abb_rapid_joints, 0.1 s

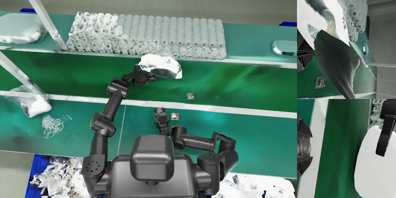R joints -35 -43 78 -122 -60 5 -70, 452 -70 43, 92 8 -39, 9 -100 2, 35. L joints -61 9 -43 -43 25 8 -55, 656 -65 144, 25 -93 -27, -96 -27 0, 0. Camera -46 7 1196, 45 0 -89, -3 -100 -1
T_ROB_R: MoveAbsJ [-34.8,-43.2,77.7,-122.0,-60.2,5.1,-69.8], vmax, fine, tool0;
T_ROB_R: g_MoveTo 35.4;
T_ROB_L: MoveAbsJ [-60.7,9.0,-42.5,-43.4,24.9,8.4,-54.9], vmax, fine, tool0;
T_ROB_L: g_MoveTo 0.0;

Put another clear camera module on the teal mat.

T_ROB_R: MoveAbsJ [-33.8,-45.9,80.9,-125.2,-58.9,2.3,-70.8], vmax, fine, tool0;
T_ROB_R: g_MoveTo 0.0;
